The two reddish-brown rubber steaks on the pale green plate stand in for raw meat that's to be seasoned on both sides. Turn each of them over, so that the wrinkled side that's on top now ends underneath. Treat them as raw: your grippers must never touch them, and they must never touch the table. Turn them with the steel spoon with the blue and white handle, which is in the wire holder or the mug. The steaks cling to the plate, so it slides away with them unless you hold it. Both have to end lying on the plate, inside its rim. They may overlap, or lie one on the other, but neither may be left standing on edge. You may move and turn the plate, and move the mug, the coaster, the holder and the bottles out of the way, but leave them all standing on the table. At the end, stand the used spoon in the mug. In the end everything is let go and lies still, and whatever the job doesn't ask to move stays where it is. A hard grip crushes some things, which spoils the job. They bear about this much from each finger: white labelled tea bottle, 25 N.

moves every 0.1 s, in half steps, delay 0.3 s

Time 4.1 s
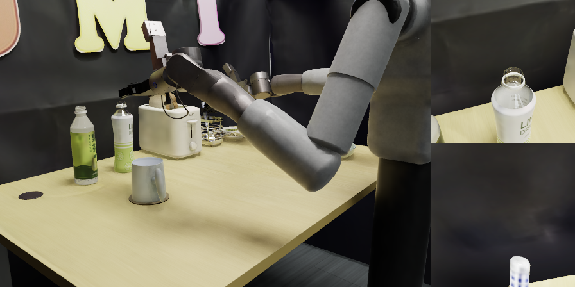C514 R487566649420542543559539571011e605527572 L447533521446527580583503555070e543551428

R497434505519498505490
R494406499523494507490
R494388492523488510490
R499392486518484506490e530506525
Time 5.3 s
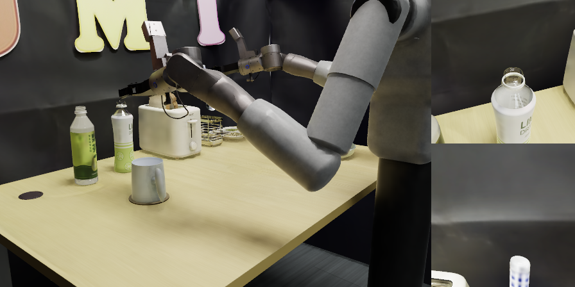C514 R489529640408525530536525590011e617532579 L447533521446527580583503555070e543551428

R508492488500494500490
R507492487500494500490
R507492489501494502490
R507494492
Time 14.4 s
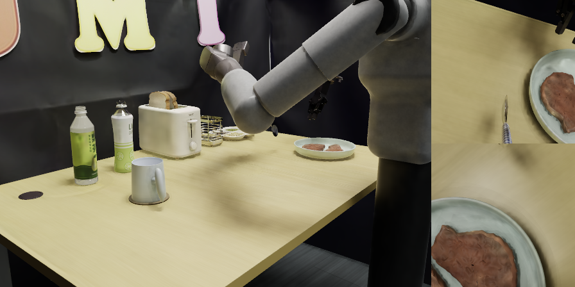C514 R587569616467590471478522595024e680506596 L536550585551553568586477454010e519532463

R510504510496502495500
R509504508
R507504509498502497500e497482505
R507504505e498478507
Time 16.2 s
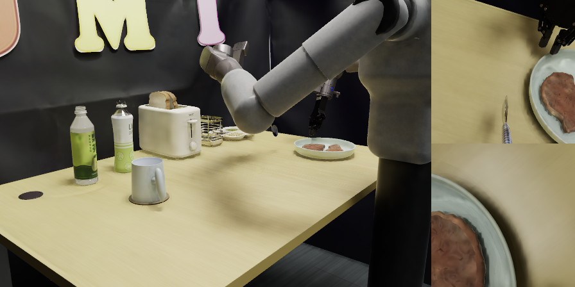C514 R588586621471591470483526595018e674507598 L536550585551553568586477454010e519532463

R498504497500500500482
R499500496500500500491
hold
R488500507500506500500 L507504515505502503491
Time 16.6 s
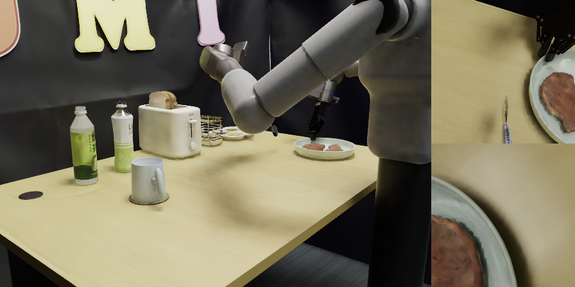C514 R588589620471591469483527595005e673508598 L536550585551553568586477454010e519532463

R477498519500512500500 L514508530512504506491
R465496530501516502496 L522510537513506507491
R461496531500516503496 L522512534513506507491
R472496520498510501496 L516510520508504504491
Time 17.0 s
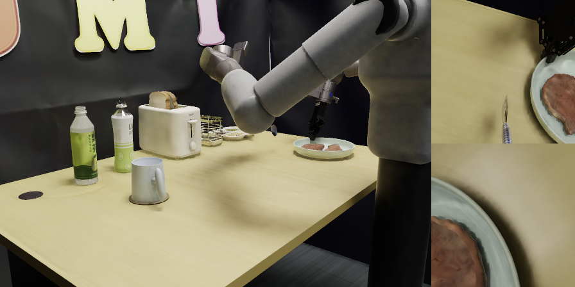C514 R586590621471591471487526596005e672508598 L537550588550551570586482452010e520532464

R474498516498510501496 L514510517505504503491
R474498518500512500496 L512508518507504505491
R474498518501510502496 L515506519508504504491
R479498512500508503496 L510504515507502502491
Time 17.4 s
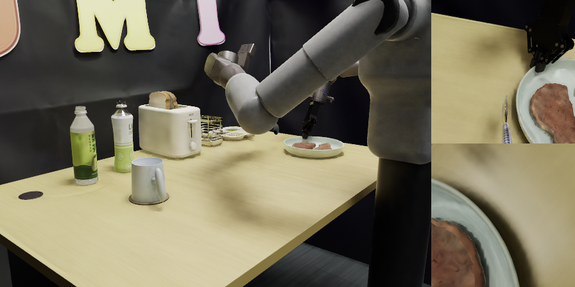C514 R581589626468591473496527596005e668510599 L539552593551548572585489448010e522533467

R485498510498506501496 L510506513504502502491
R486498508500506500496e488494504 L510508513504502502491
R486498508 L511506514505504503491
R488500507500504500496 L511506514505504503491
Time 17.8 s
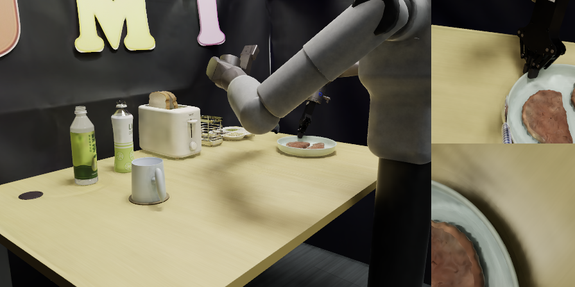C514 R578589629466591476502527596005e665511599 L541552596551545573584493446010e523534468

R486500508500506500496 L511506514505502503491
R489500506 L509502511
R494500502 L507502505
L504504502
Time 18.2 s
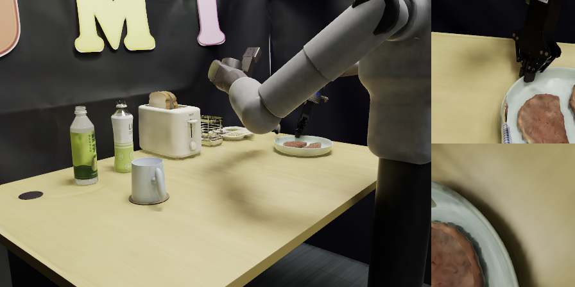C514 R575589631465591477506526596005e663511600 L542553599551544574583498444010e524534470

L503502500
L504502499
L504502499
hold
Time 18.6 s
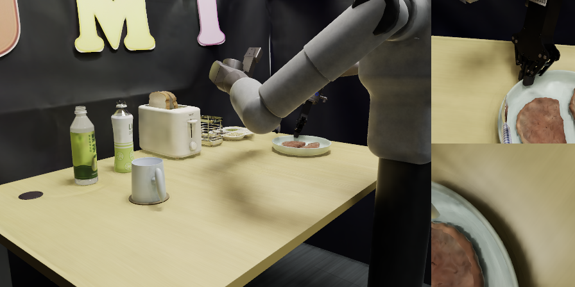C514 R575589631465591477506526596005e662511600 L543553599551543574583498444010e524534470

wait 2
L517522502500492500491
L534544501500484500491
L532552498498490494491
L512546498495498491491
L489534506493500488491
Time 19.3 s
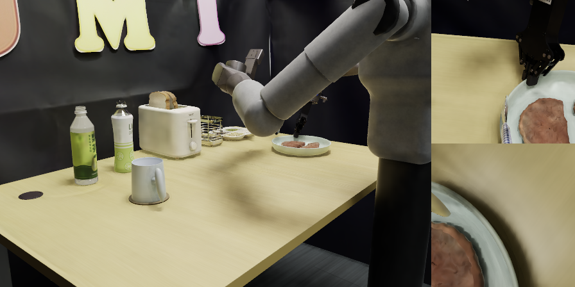C514 R575589631465591477506526596005e662511600 L545557600546544578586499450010e526536470

L488526507490500485491
L488516507490500485491
L490516503489500483491
L499512496489500486491
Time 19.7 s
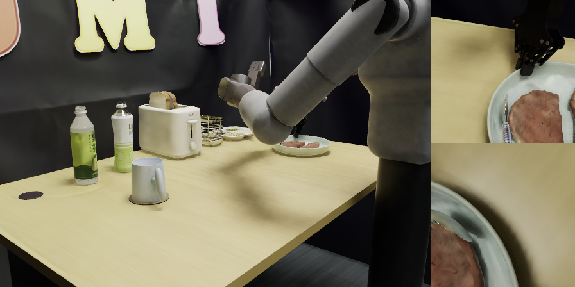C514 R575589631465591477506526596005e662511600 L546565601549543576586489450010e529539470

L505508491490498487491
L517502486495500494491
L525500483
L527500479
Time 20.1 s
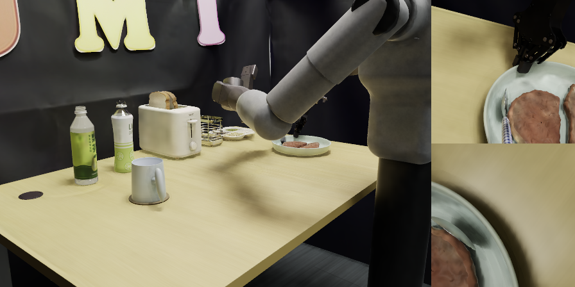C514 R575589631465591477506526596005e662511600 L546567600553543573585477452010e530539472

L527502479
L516502485
L513502490
L505494493499500496491
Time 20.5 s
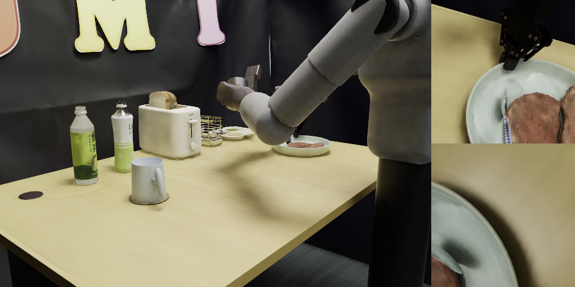C514 R575589631465591477506526596005e662511600 L550567597553543573585477452010e531541469

L505486496
L506476495498502494491
L507468497497502493491
L507462497498500494491
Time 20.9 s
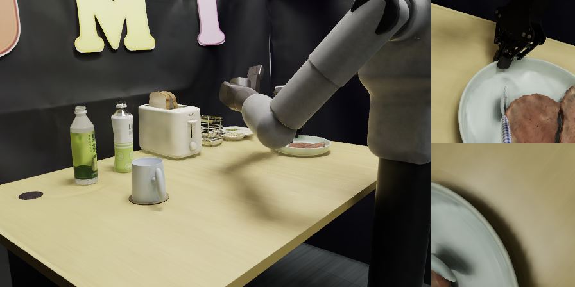C514 R575589631465591477506526596005e662511600 L551566596553543573585476453010e531541468

L505462496499500496491
L508464494498500494491
L508470491496500495491
L510472490498500494491
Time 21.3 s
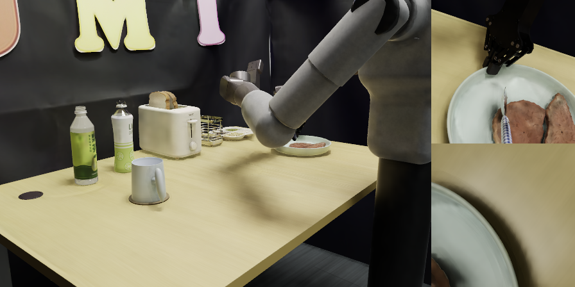C514 R575589631465591477506526596005e662511600 L553560595556542571583471452010e530541468

L511476488
L513484487496500495491
L516488485496500495491
L528490478502500503491
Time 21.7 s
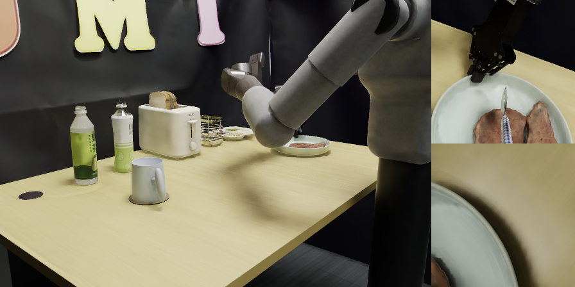C514 R575589631465591477506526596005e662511600 L556555593557542570582467453010e531541468

L542492469506500508491
L548498464509500511491
L548504464507500512491e509518457
L523510481506502511491e496504473
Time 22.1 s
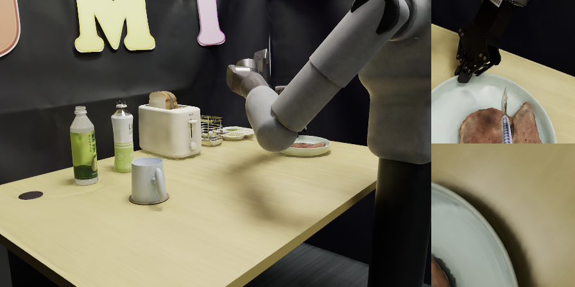C514 R575589631465591477506526596005e662511600 L561553589557542571582468453010e532543464

L499510498505502509491
L488518504
L496522501
L510524490
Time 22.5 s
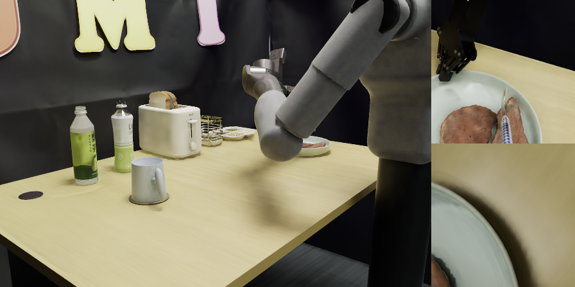C514 R575589631465591477506526596005e662511600 L567554586554543573584477451010e533546459

L521522481
L527514479
L527512479
L527508479
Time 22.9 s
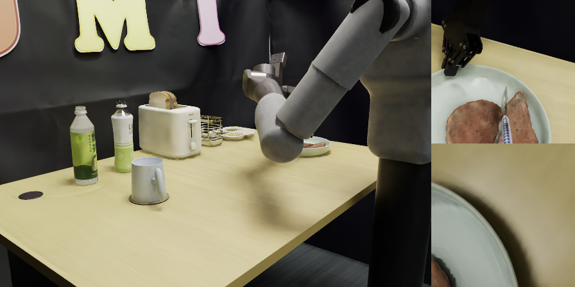C514 R575589631465591477506526596005e662511600 L568558584553543573585478452010e534547457

L527508479
L528494478507504509491
L530482476513508520491
L535474477516510523491
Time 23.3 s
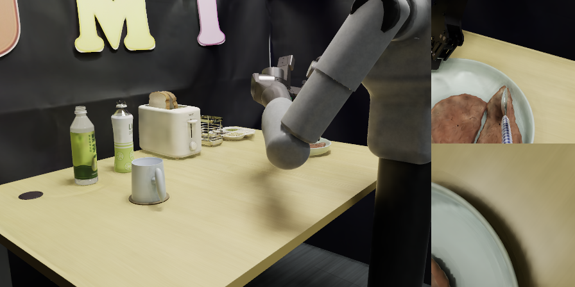C514 R575589631465591477506526596005e662511600 L574559581553543573585478452010e536549454

L534474478516510523491
L520484487510506515491
L505494493504502505491
hold
